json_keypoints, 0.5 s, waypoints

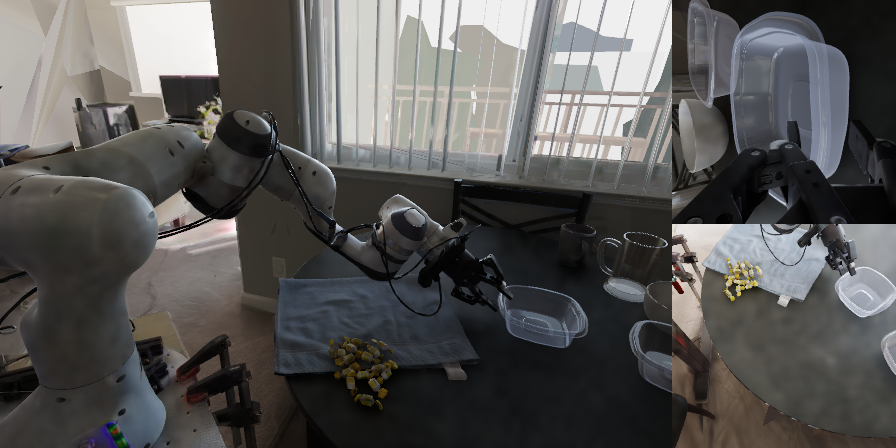R 783 -109 48, 36 -77 -52, -32 42 -85, 42. Camera 55 -508 557, 51 76 -40, 83 -55 0
{"arm": {"points": [739.1, -16.1, 110.1, 792.6, -122.1, 74.3, 772.9, -95.7, 21.3]}}

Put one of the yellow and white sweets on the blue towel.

{"arm": {"points": [742.6, -16.1, 116.9, 797.0, -122.8, 83.9, 777.4, -96.4, 28.7]}}
